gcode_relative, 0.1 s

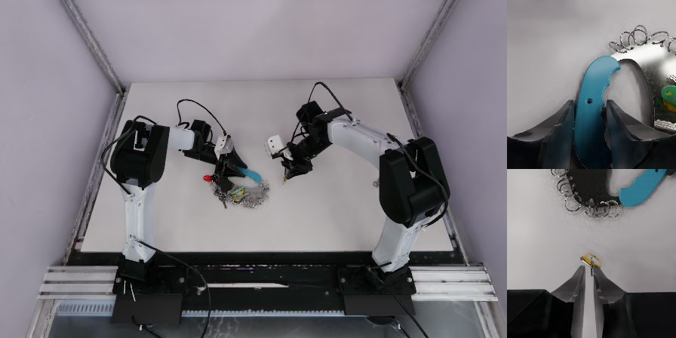R 296 -80 96, -17 64 -75, 97 23 -3, 3. L 354 62 20, -20 -95 -22, -98 19 5, 28. Camera -115 -1 853, 49 3 -87, 0 -100 -3

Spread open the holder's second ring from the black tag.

T1 G91 G1 X2.4 Y-6.4 Z-1.4 A-2.5 B-0.7 C0.2 S0.0
T2 G91 G1 X0.0 Y0.4 Z0.0 A0.0 B0.0 C0.0 S0.0
